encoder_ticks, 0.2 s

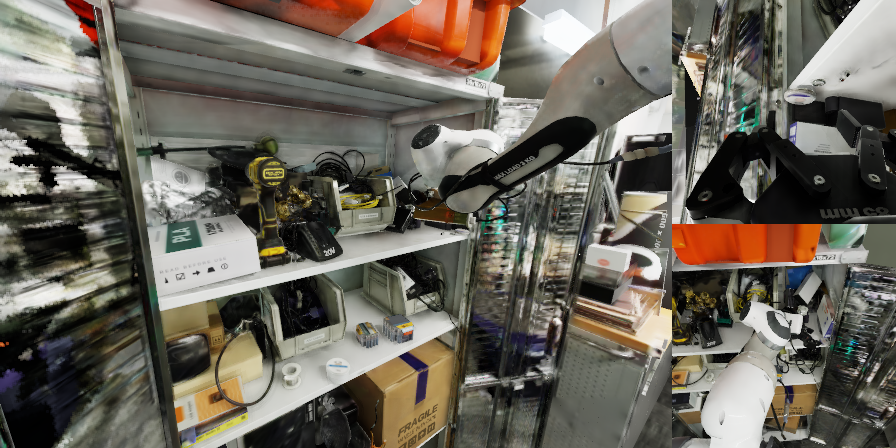R joints -6 14 -3 -100 -57 127 92, 684 -246 371, 24 -72 -65, 94 34 -3, 67. Camera 166 448 529, 86 -46 -22, -47 -88 1
1977,2212,2014,907,1405,3489,3094,67

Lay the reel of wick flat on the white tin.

1974,2244,1997,909,1384,3531,3125,66
